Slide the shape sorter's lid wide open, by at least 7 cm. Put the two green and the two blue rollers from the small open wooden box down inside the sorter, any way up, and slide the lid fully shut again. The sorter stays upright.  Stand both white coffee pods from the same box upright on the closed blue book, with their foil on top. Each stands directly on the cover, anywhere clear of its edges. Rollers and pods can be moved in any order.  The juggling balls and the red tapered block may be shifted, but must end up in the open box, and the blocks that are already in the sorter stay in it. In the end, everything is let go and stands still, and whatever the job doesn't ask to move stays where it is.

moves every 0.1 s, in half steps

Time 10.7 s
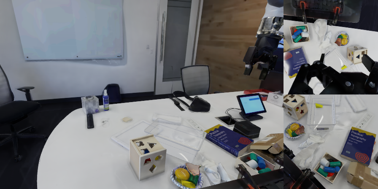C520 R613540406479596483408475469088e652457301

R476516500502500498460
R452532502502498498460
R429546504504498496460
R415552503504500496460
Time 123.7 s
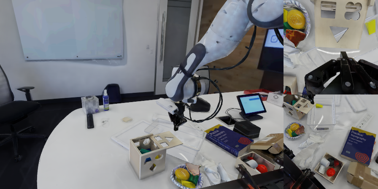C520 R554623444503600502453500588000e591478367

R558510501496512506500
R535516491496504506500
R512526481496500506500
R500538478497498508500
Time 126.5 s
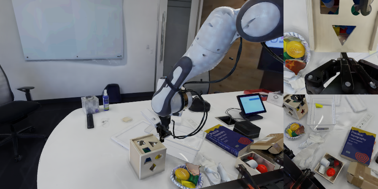C520 R532634431500600503455498589000e581487364

R487500483494502499500
R493500485494502501500
R497500488494502501500
R499500490494502501500
R499500490494502501500
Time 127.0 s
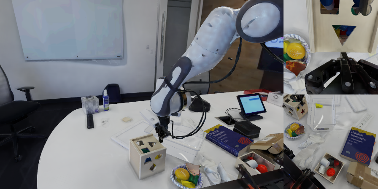C520 R531634431501600502456498590000e580487364

R499500490
R497500492
R497498494
R498498496
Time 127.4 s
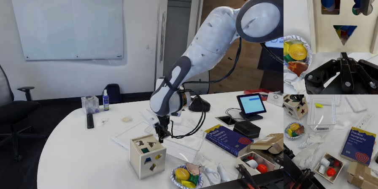C520 R531634430501600501457500590000e580487364

hold
hold
hold
hold
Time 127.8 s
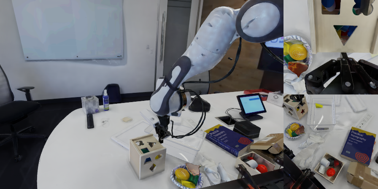C520 R531634430500600500456500590000e580487364

hold
hold
hold
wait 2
R526486502500500500540
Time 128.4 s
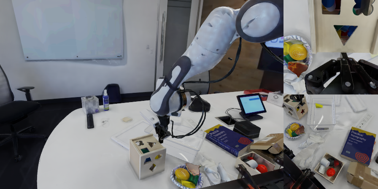C520 R531634430500600500456500590002e581486364

R552474504500500500540
R578466499500500500540
R601460492500500498540
R614460485502502498535
